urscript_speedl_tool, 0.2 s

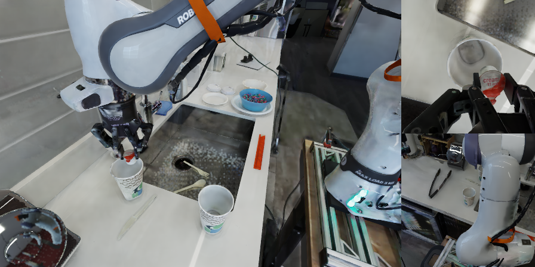R -163 357 367, 2 100 -1, 100 -2 6, 34. Camera 692, 4 61 79, 100 -6 0

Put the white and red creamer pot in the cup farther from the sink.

speedl(in_tool([0.000, 0.001, -0.002, 0.01, 0.00, 0.01]), a=5)
rq_move(255)
